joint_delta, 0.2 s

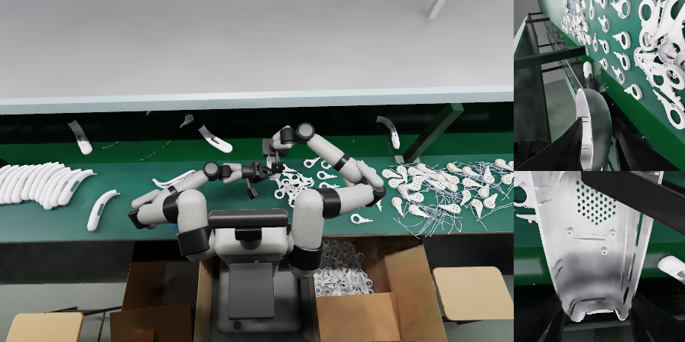R joints -39 53 -36 -125 -37 -43 -83, 412 -81 199, 22 11 -97, -4 99 10, 50. L joints -21 53 -48 -129 -60 -32 -14, 324 -72 185, 10 -92 -37, 8 38 -92, 26. Camera -189 -28 1194, 46 1 -89, -1 -100 -2

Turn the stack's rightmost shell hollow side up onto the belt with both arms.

R501498503500505497506459 L496502498502507493495501
